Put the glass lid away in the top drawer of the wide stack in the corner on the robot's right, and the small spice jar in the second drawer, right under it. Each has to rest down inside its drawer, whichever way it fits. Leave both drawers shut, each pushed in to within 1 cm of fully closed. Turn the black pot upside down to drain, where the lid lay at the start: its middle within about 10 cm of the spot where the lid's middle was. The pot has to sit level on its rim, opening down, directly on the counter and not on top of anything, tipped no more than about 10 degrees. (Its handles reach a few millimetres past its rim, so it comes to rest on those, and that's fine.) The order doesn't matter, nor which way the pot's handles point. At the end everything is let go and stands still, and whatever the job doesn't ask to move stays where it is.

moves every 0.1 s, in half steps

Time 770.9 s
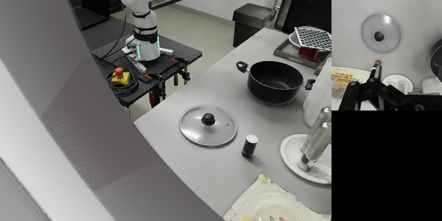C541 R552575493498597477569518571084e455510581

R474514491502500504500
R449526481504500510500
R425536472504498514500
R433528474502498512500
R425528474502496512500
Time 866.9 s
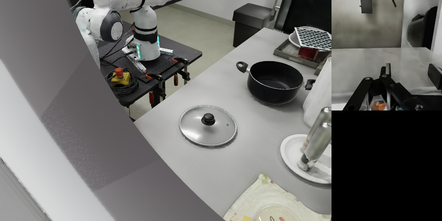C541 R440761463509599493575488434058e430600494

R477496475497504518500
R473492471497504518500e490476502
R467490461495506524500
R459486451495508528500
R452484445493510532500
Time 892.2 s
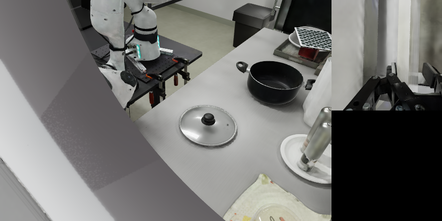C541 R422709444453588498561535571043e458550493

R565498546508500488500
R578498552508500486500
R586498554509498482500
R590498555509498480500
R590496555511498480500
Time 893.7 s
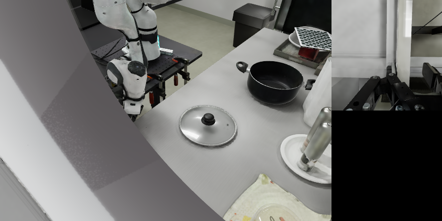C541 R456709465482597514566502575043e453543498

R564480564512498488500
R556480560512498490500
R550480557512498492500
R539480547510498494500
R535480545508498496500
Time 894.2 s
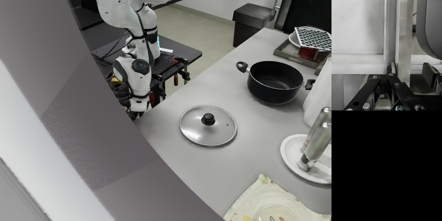C541 R463709471487597519566494575043e453542499

R531482543508498496500
R529482543508500498500
R527482541508500498500
R527482541510498498500
R527482541510498498500
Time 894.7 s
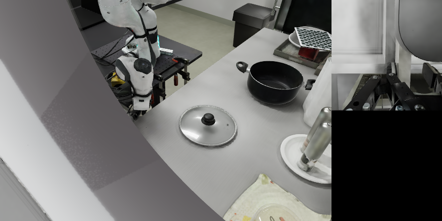C541 R466709474488597521566492575043e454541499

R527482541510498498500
R525482539508498498500
R521482535508498498500
R517482532506498500500
R513482528506498500500
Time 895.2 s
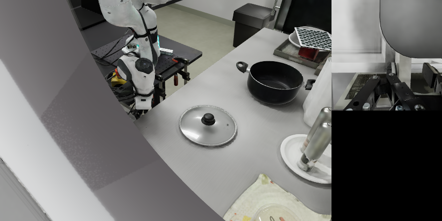C541 R469709476490597522566490575043e453541499

R511482526
R509482526
R509482526
R509482524
R505486522
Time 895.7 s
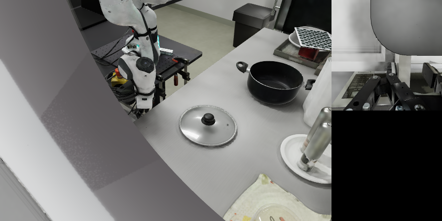C541 R470708478490597523565489575043e453540500

R501488518
R496492512
R494494508
R492496504
R492498504
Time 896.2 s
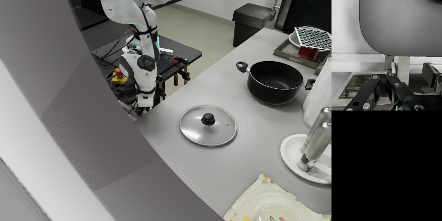C541 R471706479490596524565488575043e454539500

R494500502
R496502500
R496502500
hold
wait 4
R500476492500500502530
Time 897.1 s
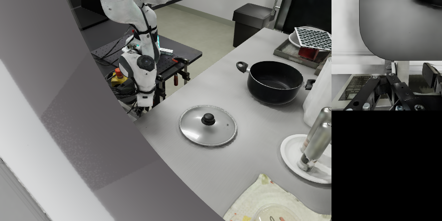C541 R470706480489596525565488575044e454538501

R502450488502500504530
R505426482500500506528
R507408476498498506519
R513404476498498508511
R519404477498496508500
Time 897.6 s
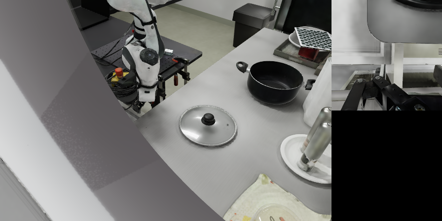C541 R472695477486595527565488575073e456530508

R535400475498496508500
R547396473496496508500
R563388468496496508500
R573380464494496510500
R583378460494494510500
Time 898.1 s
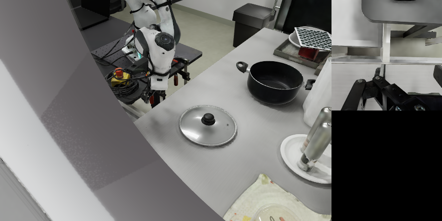C541 R483676474482594528564490576073e464520519

R589378451492494512500
R600386443492494512500
R612396435494494512500
R610422435496496510500
R608448435496498508500
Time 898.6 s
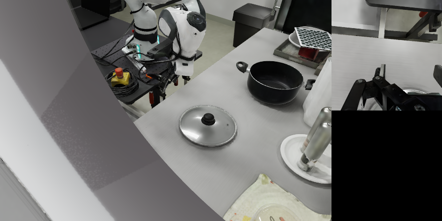C541 R501657468472593524560497580073e473515527

R602468437498502506500
R577488448
R578504444500504504500e516542430
R582516438500504506500e520554415
R592522431500502508500
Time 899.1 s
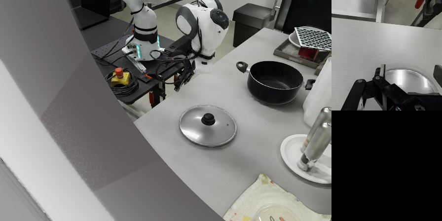C541 R514653463469592525559497581073e477518521

R574522438498502508500
R574532436498502508500
R574538432498502508500
R580542428498502508500
R570538434498504508500
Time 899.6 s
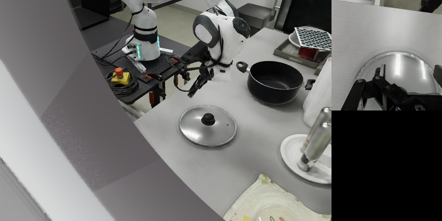C541 R527656457466590527557497582073e481527511

R564538438498504508500
R554534440498504508500
R548532443496504508500
R544528447494504508500
R539526451494504508500
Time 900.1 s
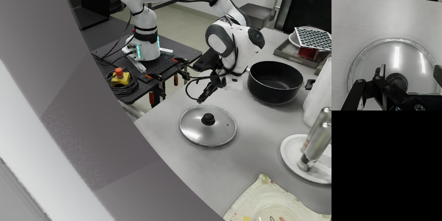C541 R535660452464589529557496582073e485535503

R533524455494504506500
R529522457494504506500
R527522457492504506500
R525520457492502506500
R525520459492502508500
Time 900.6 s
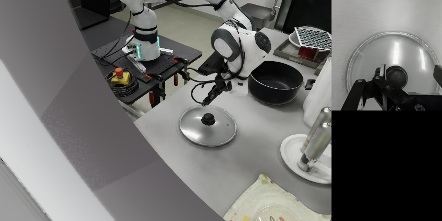C541 R539661450464588530556495583073e488539500

R521518463492504508500
R517518466492504506500
R511516468492504506500
R507514468492504506500
R507514470490504506500
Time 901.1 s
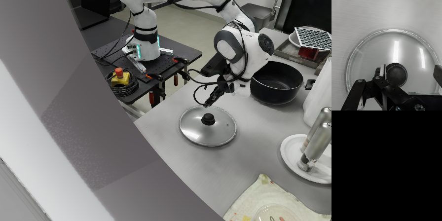C541 R540662449463588530557496582073e489541499

R507514470490504506500
R507512476492502504500
R508510484
R504504490
R502500496
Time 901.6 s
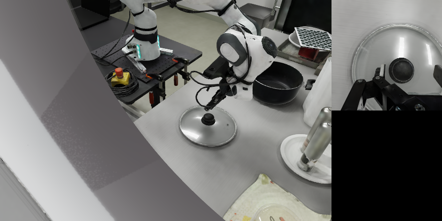C541 R542664446461588527557500582073e491543498

hold
R498496502
R498498502
R498498502
R498498502
R498498502
R498498502
R498498502
R498498502
R498498502
R498498502
R498498502
R498498502
R498498502
R498498502
R498498502
R498516502
R498534502
R498552502
R502568500
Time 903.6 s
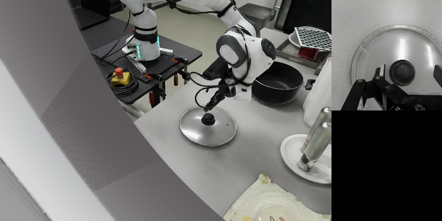C541 R540666446460588527557500582073e491544497

R508576496
R512574494
R514566492
R516548490
R518540487
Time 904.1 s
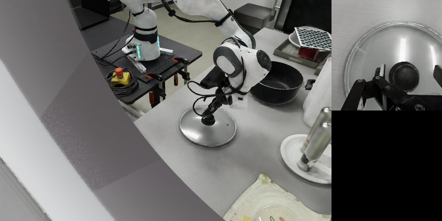C541 R539675448460587528556499583073e492548495

R518536485496504496500
R518538485496504496500
R518540485496504496500
R518542485
R520542485
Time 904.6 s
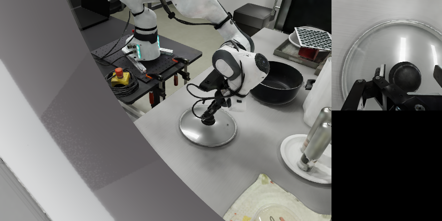C541 R539678448460587528557499582073e492550494

R520536485
R520530483
R520526483
R520522483
R518522483
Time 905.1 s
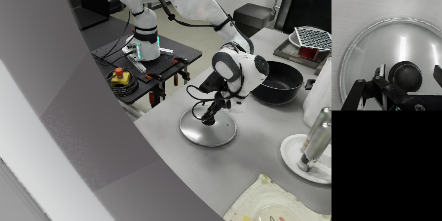C541 R539679448461587528557499582073e492551494

R518522483
R516520488
R512514492
R506508496
hold
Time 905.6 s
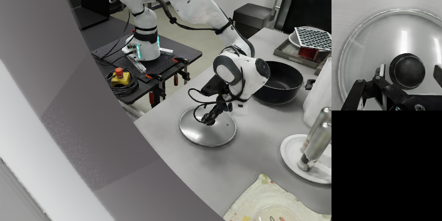C541 R542682446462588527558500582073e493553493

hold
R498496500
R498496500
R498496502
R498496502
R498496502
R498496502
R498496502
R498496502
R498496502
R498496502
R498496502
R498496502
R498498502
R498498504
R498500504
R498500504
R496500504500498502460
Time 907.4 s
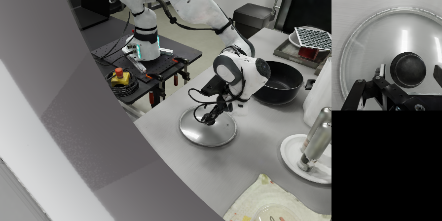C541 R542682445462589527558500581071e493553493

R498500504500498502460
R498498502500498502460
R498498500500500500460
R498498500500500500460
R498498500500500500460
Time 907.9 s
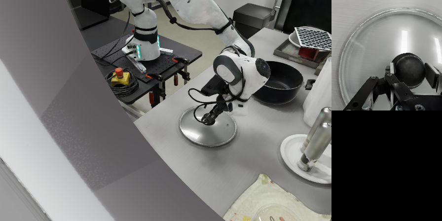C541 R542682446462588527558500582046e493553493

R498498500500500500460
R498498500500500500460
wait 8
R496456498
R494412498
R480374501
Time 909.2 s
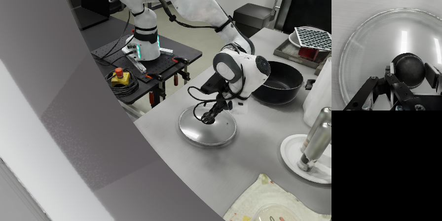C541 R541678445462589526558501582046e492550494

R468348509
R452342517
R441346522
R435354526
R435360526
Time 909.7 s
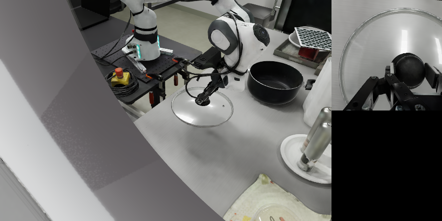C541 R531652444461589525558502581046e486534504

R457400523
R479438521e493460542
R499472518506498498490e503482522
R510490516506498498490
R512496510506498498490
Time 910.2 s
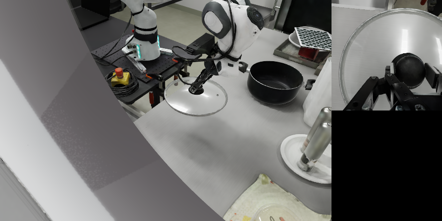C541 R526643447460588526558502582046e483527511

R514494504504500496490
R512492500
R508490496
R506490494
R504492494
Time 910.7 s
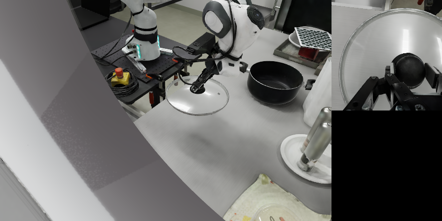C541 R527642448462588527558500582046e483526511

R504496496
hold
hold
hold
hold
